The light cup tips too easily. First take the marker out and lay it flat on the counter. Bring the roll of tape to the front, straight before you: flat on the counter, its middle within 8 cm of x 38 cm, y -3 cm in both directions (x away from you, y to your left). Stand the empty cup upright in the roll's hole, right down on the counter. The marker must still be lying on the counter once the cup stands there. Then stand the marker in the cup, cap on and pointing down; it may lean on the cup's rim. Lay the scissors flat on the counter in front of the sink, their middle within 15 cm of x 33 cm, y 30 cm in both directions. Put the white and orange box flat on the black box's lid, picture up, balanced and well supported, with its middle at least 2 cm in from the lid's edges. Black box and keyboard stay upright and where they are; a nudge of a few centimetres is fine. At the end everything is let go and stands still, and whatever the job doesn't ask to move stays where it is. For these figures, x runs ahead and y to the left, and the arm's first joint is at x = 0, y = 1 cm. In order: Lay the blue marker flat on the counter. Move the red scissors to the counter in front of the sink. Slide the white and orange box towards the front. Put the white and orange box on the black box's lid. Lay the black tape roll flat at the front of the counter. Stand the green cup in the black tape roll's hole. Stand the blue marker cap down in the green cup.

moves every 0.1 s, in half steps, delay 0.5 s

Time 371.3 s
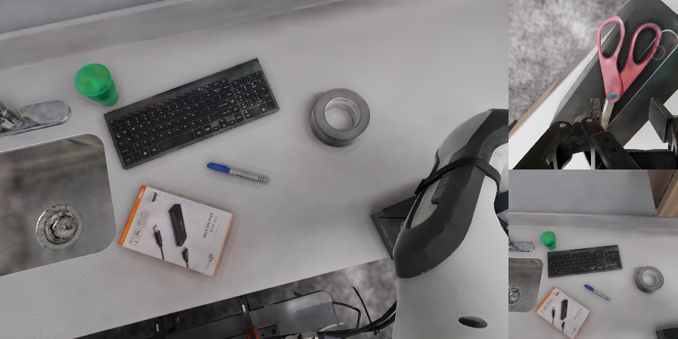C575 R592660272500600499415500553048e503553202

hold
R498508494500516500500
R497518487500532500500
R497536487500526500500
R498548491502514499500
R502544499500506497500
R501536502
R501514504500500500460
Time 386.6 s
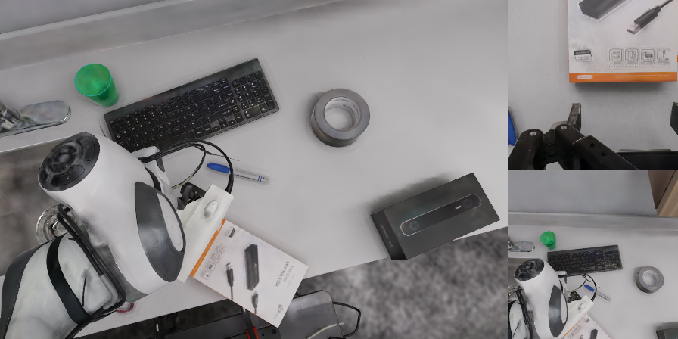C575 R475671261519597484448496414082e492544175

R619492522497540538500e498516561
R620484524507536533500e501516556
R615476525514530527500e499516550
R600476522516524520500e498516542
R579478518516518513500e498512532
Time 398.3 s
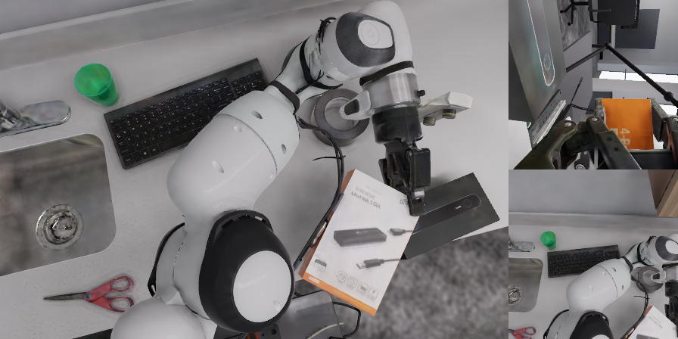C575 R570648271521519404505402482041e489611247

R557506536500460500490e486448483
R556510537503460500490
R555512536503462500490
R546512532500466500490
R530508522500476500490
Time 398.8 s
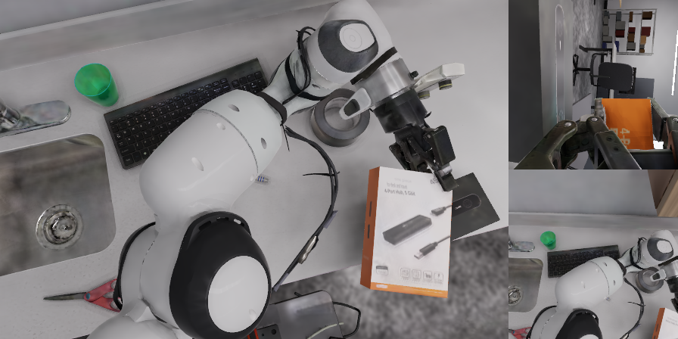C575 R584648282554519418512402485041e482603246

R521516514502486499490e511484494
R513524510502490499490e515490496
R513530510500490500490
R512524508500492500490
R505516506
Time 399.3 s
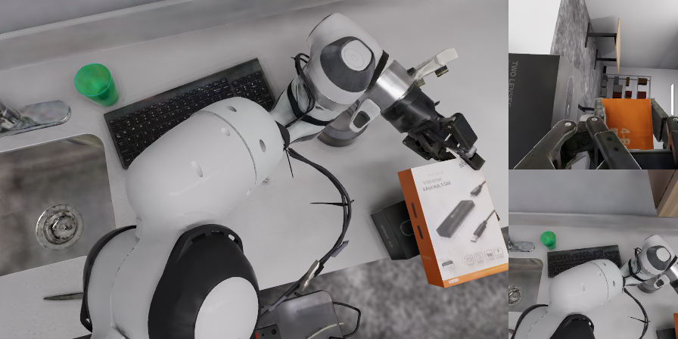C575 R597651291576521438517402488041e479595243

R501514504
R501516504e513500500
R501518504e516498500
R503518500
R501512502
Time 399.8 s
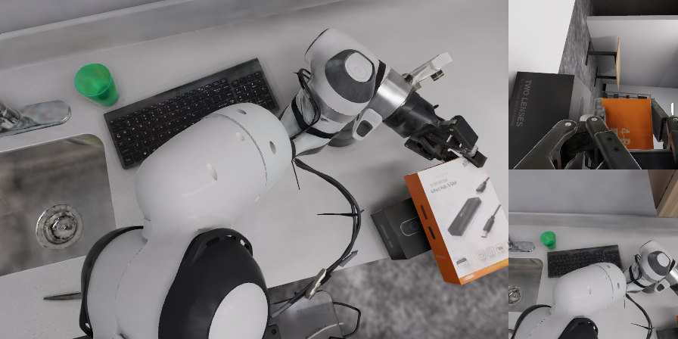C575 R599655292580520444517402489041e481593242

R498508504
R500504503
hold
hold
R503508500500498500539
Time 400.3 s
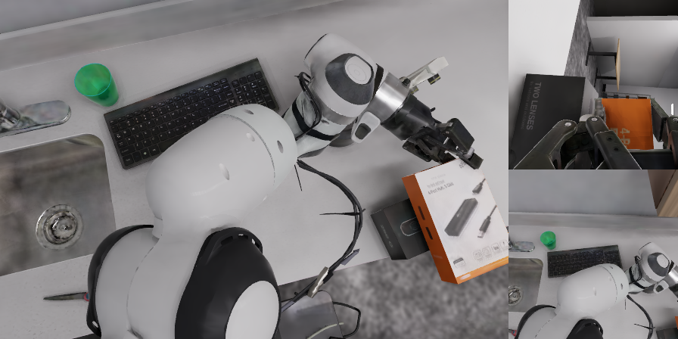C575 R600659293580520444517402489041e482594243

R504512499500498500539
R506512495500500500539
R505512496500500500531
R503512497501500502522
R503514497501500502513
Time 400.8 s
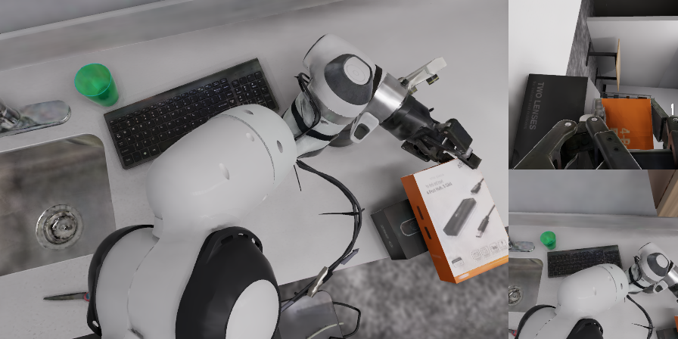C575 R600659293580520444517402489041e482594243

R490506516
R476498537
R466492551e511518507
R468492546e513520507
R477486542
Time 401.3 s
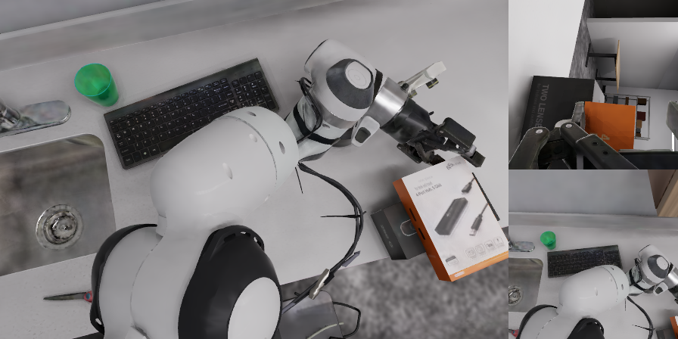C575 R601661292580520444517402489080e483596243

R476480543
R474464534
R483448524
R487440519506502501500
R482444520510504502500
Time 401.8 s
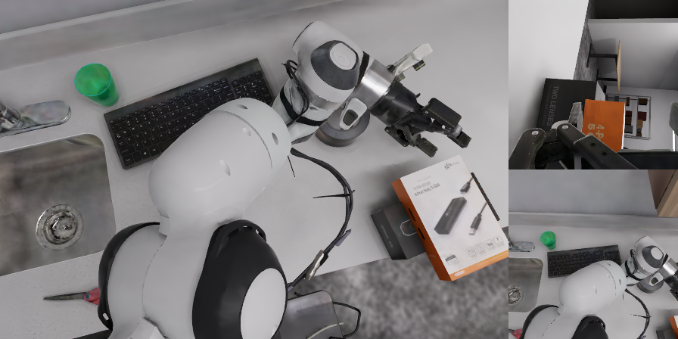C575 R594659302581520445517402489080e484598244

R466466525522508505492e513484494
R460484527532510508492e517486496
R457494527535512508488
R458498524535512508494
R455502527536512507490
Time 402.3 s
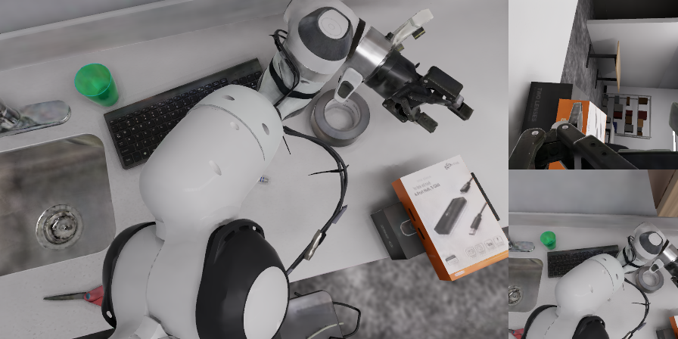C575 R589645310580522444517403485080e485598244

R457498527536512507495
R459500526535512508491
R457508527535510508495
R456516525536510507493
R458516524536512507500
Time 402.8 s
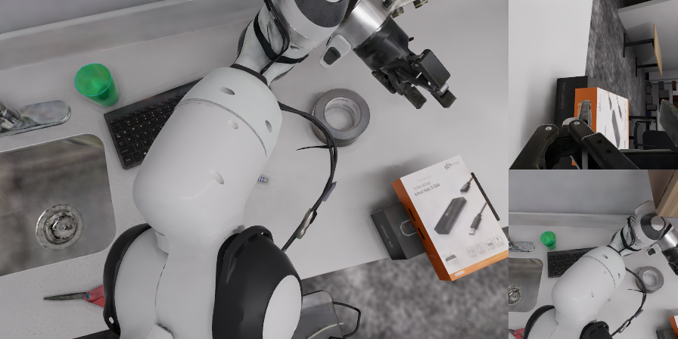C575 R578643317573544447519413454064e487595243

R456520523535512508495
R457526527536510507500
R456532525536510507500
R455534524536510507500
R458540524536512507500
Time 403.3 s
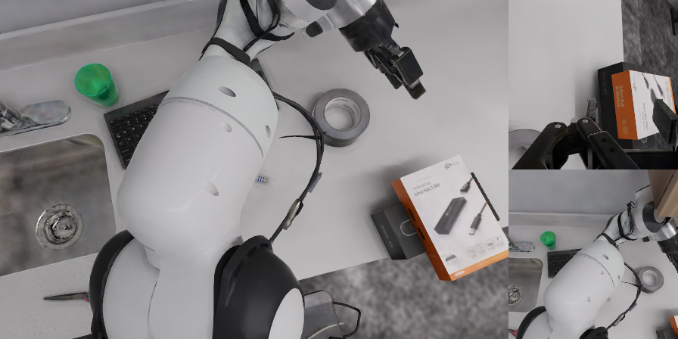C575 R567643324565563458517434427052e486589240

R458544524536512507500
R456546525535510508500
R456544525536510507500
R462544520533510506500
R470542514525508505500
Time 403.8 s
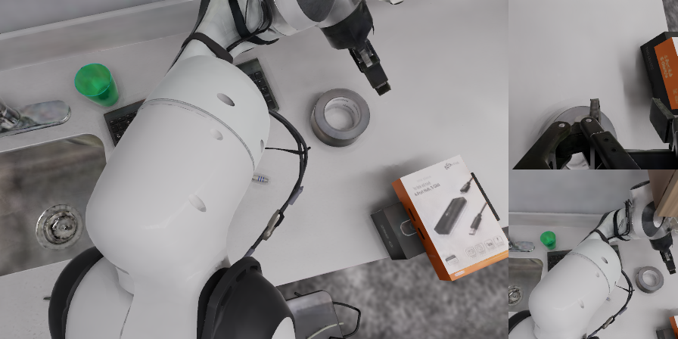C575 R557650331557578475511462408049e483580235

R479534512519506505500
R488518507513504503500
R494516502507502502500
R498518501e490506503
R500524503e489508506
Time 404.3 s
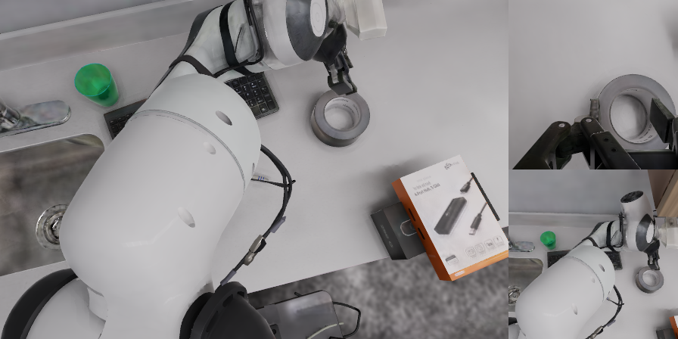C575 R547661337552585494503491400049e480574231

R498522504503500500500
R497516503
R500514500504500502500
R498516501
R498516501504502502500
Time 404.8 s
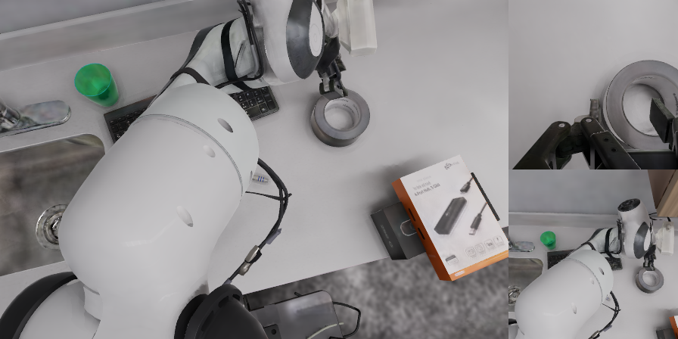C575 R546667338551586498501497400049e479574231

R498510501
R498504501
hold
hold
hold
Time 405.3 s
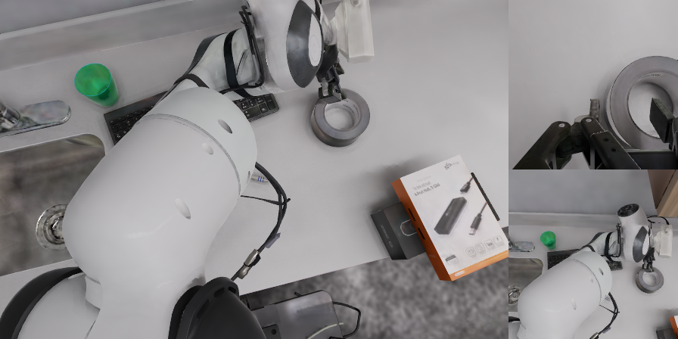C575 R546670339550586499501499400049e478575232

hold
R506518501
R511534501
R517550502
R515552503
R510540502
R507528502
R501512502500500500460
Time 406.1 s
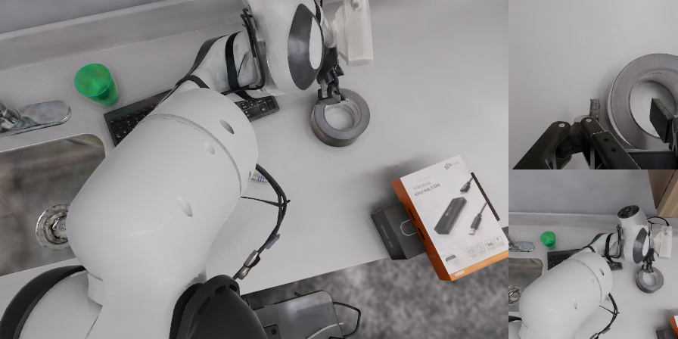C575 R547673339550587500500499400049e478577233

R500504503500500500460
R498500501500500500460
R500500500500500500464
R500502500500500500473
R500502500500500500473
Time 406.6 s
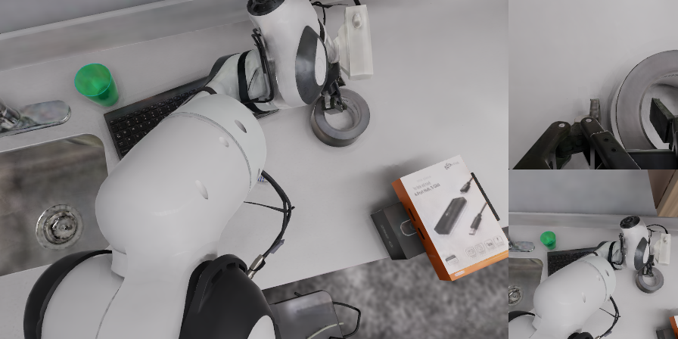C575 R550683339550587500501499400046e479581236

R500502500500500500473
hold
hold
hold
hold
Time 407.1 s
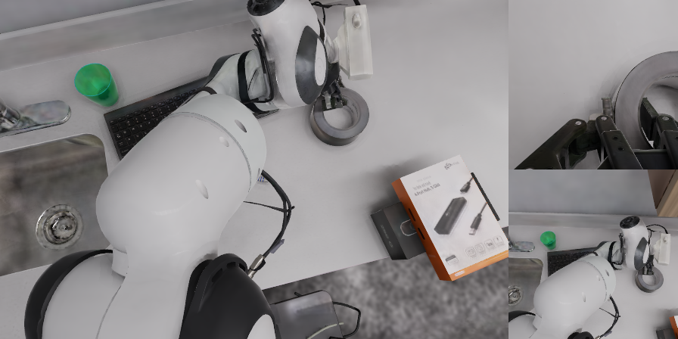C575 R550682339550587500501500400027e479580235

R500480500
R500460500
R500442500
R500438497
R500446497
R502448499
R502464499
R500482497
hold
R502496499
R503490500
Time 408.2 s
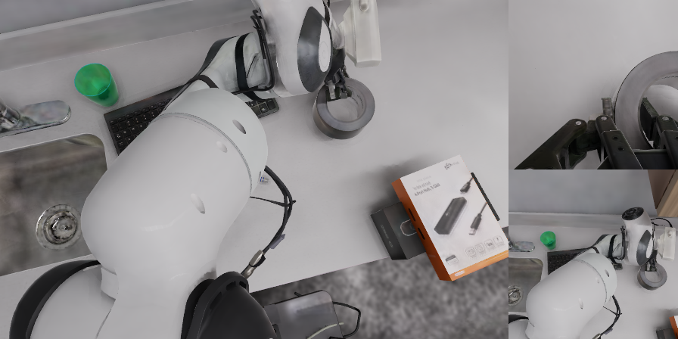C575 R549670339550587500501500400027e480576233

R502490499
R500494500
hold
hold
hold
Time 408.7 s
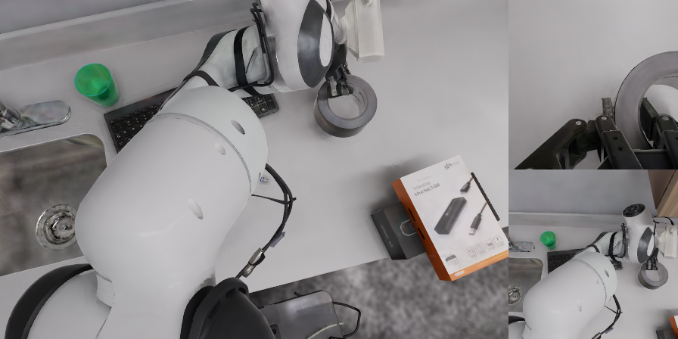C575 R550668339550587500501500400027e480575232

hold
R478500482
R454502463
R437502451
R442500451
R451502455
R449502456
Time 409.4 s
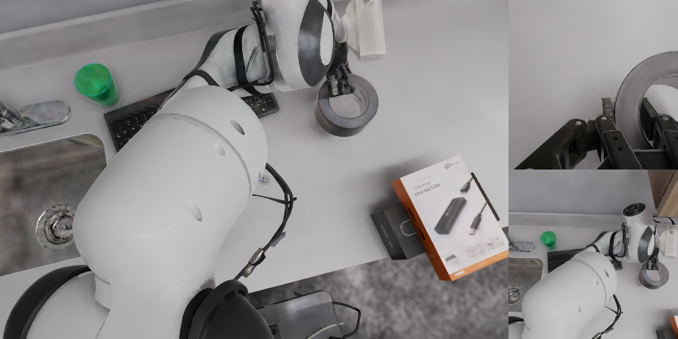C575 R549668338550587500501499400027e479573230

R445502455
R446500456
R448502455
R448502455
R447502453
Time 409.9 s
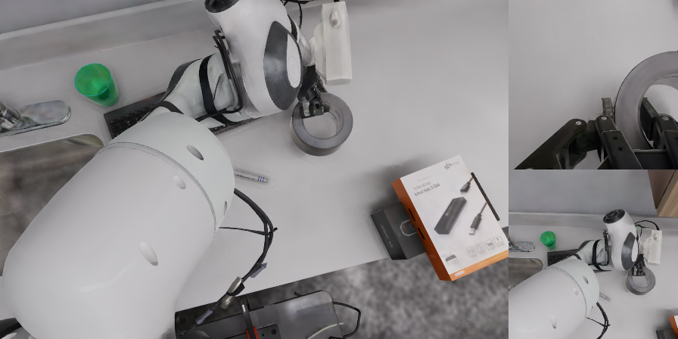C575 R534668326550587500501499400027e474565221

R446500456e490476459
R446500456e494478461
R445502455
R447502453
R449500454
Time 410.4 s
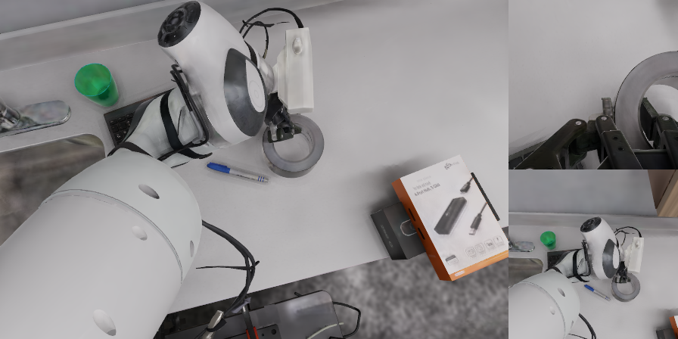C575 R519669315550587500501499400027e472558211

R448500455
R446500456
R446500456
R446500456
R446500456
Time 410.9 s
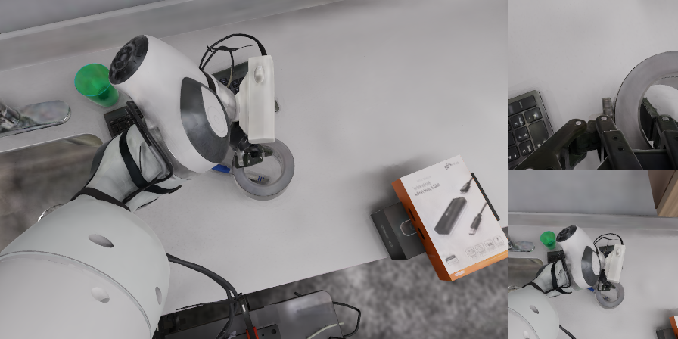C575 R505670304550587500501499400027e472552202

R446500456
R446500456
R445500455
R446500456
R446500456
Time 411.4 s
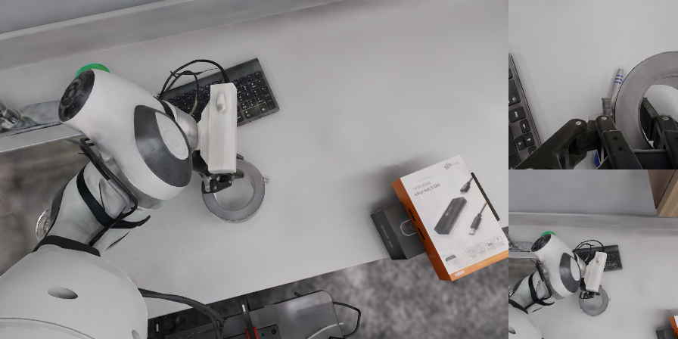C575 R491670292550587500501500400027e476548194

R448504458
R452506459
R469506474
R487518487
R496528495
